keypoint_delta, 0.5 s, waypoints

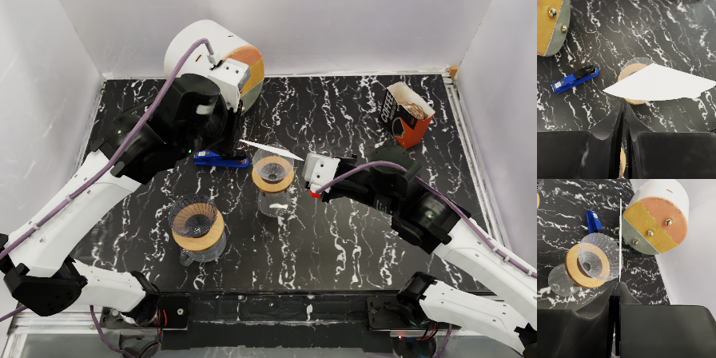R 54 642 425, -82 20 53, 30 -64 70, 0. L -79 592 466, 45 53 72, 86 -3 -51, 0. Camera 952, -3 85 52, 100 4 0

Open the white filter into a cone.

R499493499502487511504485508 L507496504491490513490489511
